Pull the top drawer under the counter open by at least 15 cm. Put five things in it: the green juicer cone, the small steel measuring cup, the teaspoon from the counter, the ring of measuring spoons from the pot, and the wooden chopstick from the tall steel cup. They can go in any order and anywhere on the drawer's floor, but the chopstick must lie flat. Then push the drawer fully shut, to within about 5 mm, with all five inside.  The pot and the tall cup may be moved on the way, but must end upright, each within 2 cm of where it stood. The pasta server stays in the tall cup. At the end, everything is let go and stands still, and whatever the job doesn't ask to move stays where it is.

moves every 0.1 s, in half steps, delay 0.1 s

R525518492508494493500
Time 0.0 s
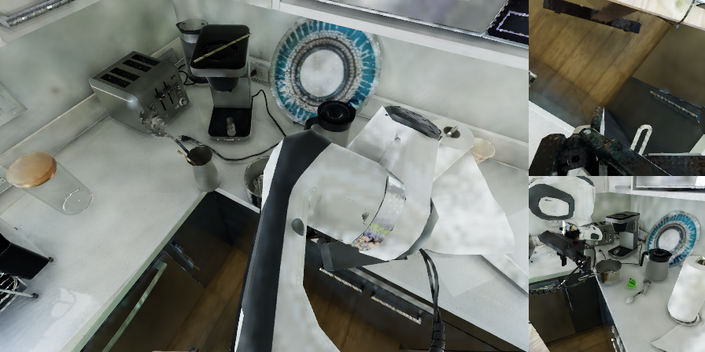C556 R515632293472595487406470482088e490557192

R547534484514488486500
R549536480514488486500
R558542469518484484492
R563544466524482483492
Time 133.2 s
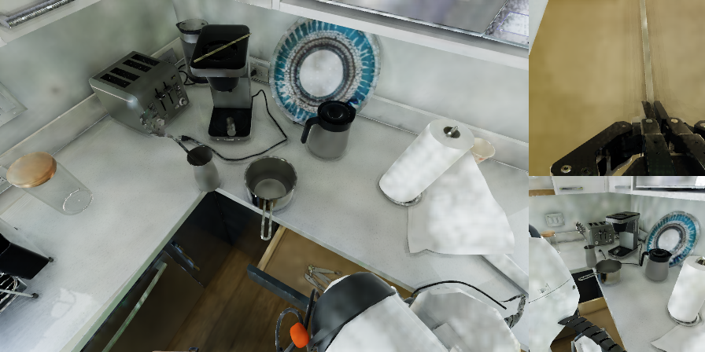C556 R621725257566574491464521409006e532580243

R480512499505502507495
R484506497
R491502495
R494498495
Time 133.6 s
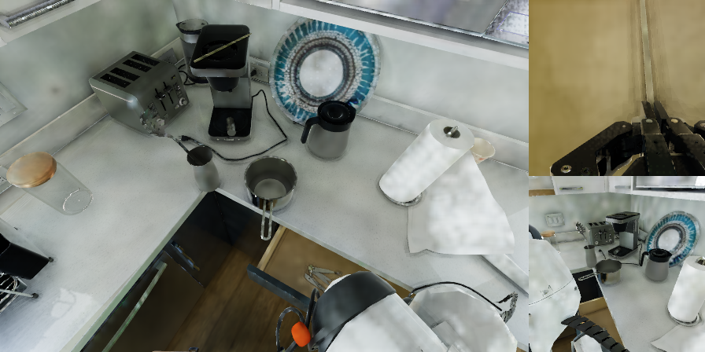C556 R618727258565576492462523410006e532581244

R497496497
R497496500
R499494502
R499494502
R500494500
R500494500
R500494500
R500494500
R500494500
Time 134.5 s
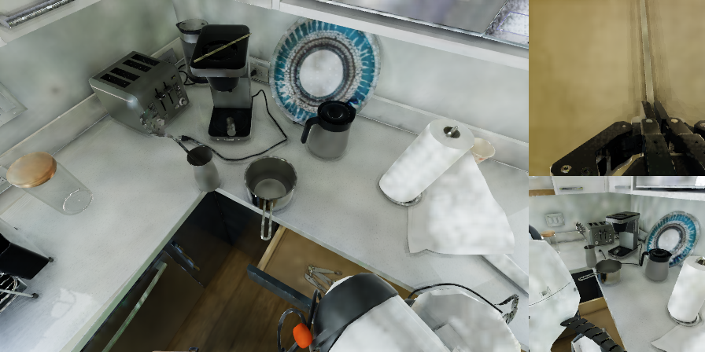C556 R618728257564577492462523410006e532580243

hold
hold
hold
hold
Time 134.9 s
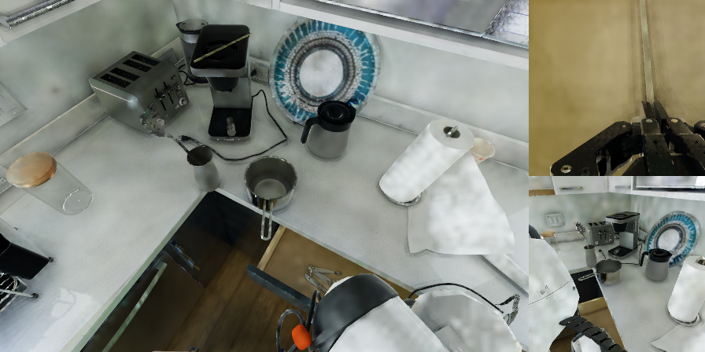C556 R618727257564577492462523410006e532580243

hold
R501502498497498500519
R501502498497498500519
R501502498498500499518
R501502498498500499508
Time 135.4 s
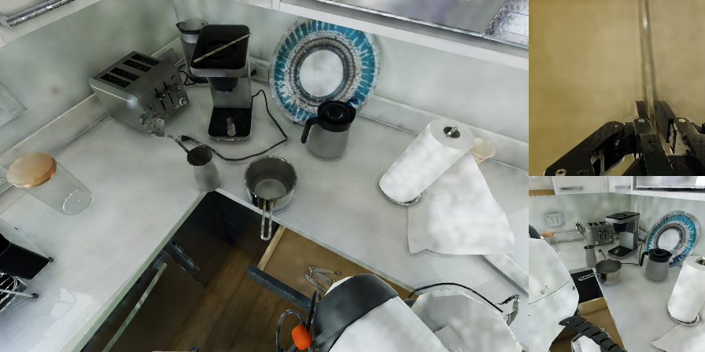C556 R618727257564577492462522410021e532580243

hold
hold
hold
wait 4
R500478497
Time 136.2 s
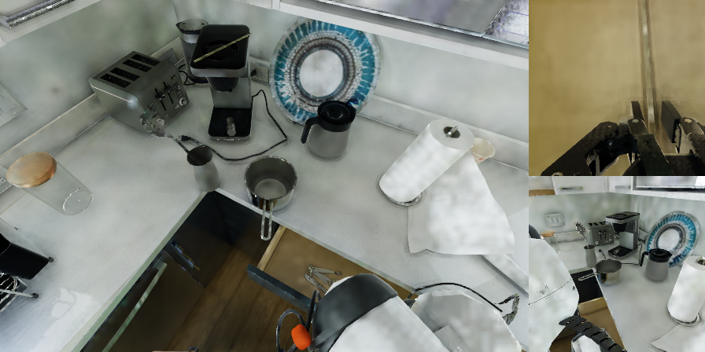C556 R618727257564576492463522410025e532580243

R497454495
R497426495
R494402495
R487388497
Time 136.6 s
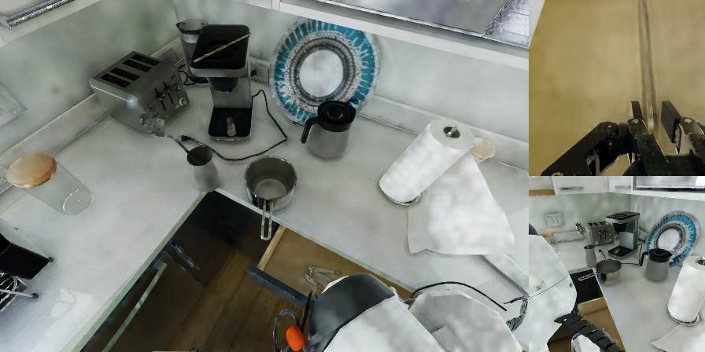C556 R619722257565575491463521410025e529577242

R483382499506500505500
R460376501514508508500
R442372505520514513500
R431390496529522518500
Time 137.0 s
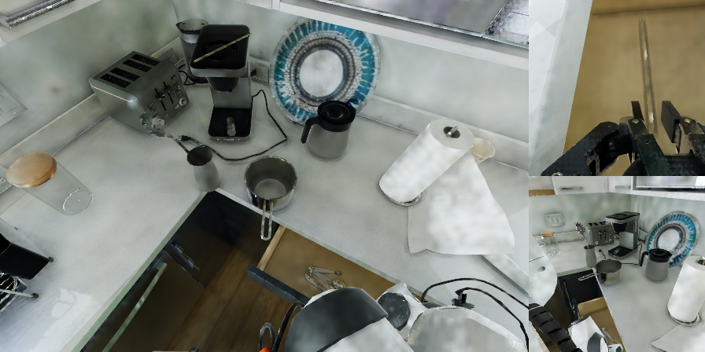C556 R618707256564576490460522411025e521569236

R426410487535526520500
R431438471538530520500
R439458461539530521500
R448470456541532520493
